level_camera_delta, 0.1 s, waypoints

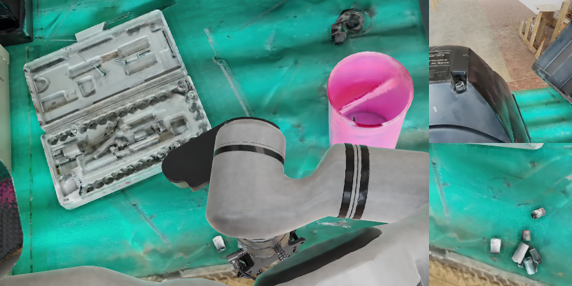R -35 803 179, 0 100 0, 89 0 46, 31. L -475 482 507, 4 57 82, 100 0 -6, 62. Camera 850, -12 91 39, 99 13 0

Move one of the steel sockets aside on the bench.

R495502510500490500501
